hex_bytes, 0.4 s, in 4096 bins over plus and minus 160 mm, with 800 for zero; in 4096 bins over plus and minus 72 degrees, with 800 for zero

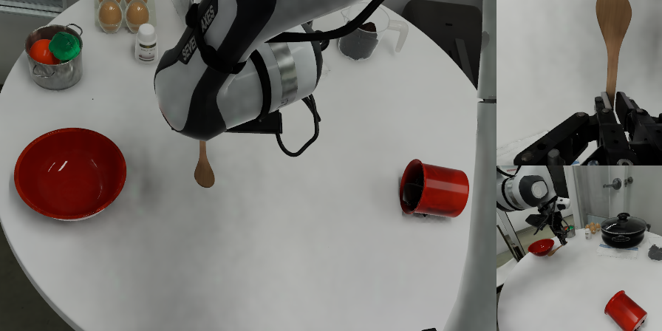R 45 747 593, -2 99 12, -100 -2 -5, 9. Camera 862, 12 81 57, 99 -15 0

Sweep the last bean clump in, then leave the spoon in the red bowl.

83FD6280B7FA7877FEFEE
